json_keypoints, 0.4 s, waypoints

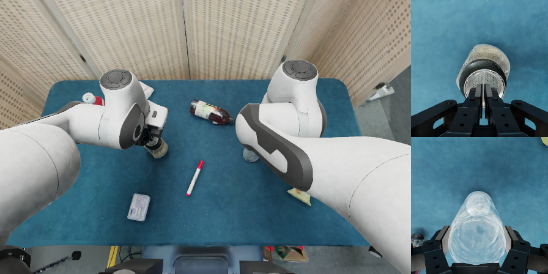R 490 -202 181, -2 1 -100, -100 0 2, 58. L 502 186 138, 0 1 -100, -98 19 0, 3. Camera 193 -20 870, 39 1 -92, 2 -100 0
{"right": {"points": [493.2, -202.2, 300.8, 529.3, -201.5, 179.9, 451.2, -201.5, 181.8]}, "left": {"points": [501.5, 185.5, 257.9, 490.3, 188.4, 137.9, 512.7, 184.2, 137.9]}}

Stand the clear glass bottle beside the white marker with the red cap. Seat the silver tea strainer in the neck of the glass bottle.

{"right": {"points": [464.6, -170.7, 342.4, 483.1, -170.4, 222.3, 445.0, -170.6, 222.5]}, "left": {"points": [501.5, 185.5, 257.9, 491.7, 188.2, 137.9, 511.3, 184.4, 137.9]}}
